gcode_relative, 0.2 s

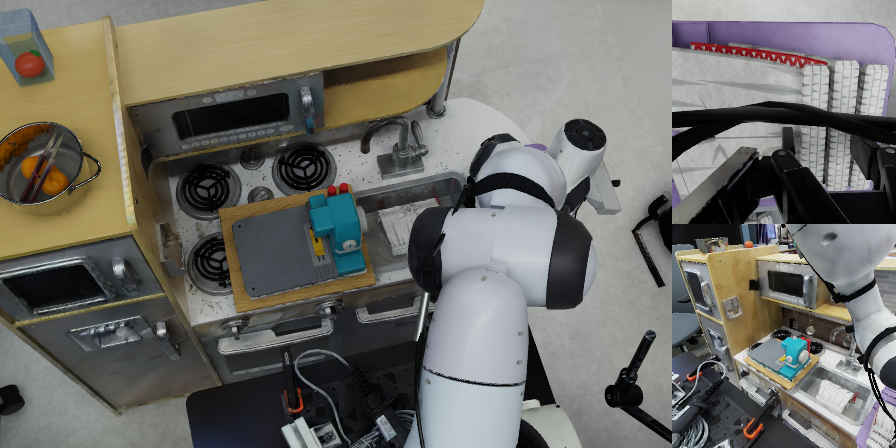R 537 -374 49, -3 1 -100, -100 3 3, 42. Camera -21 131 1462, 41 -8 -91, -19 -98 0

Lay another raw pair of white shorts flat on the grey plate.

G91 G1 X-0.5 Y-0.1 Z0.4 A-0.1 B-0.2 C0.2 S42.0
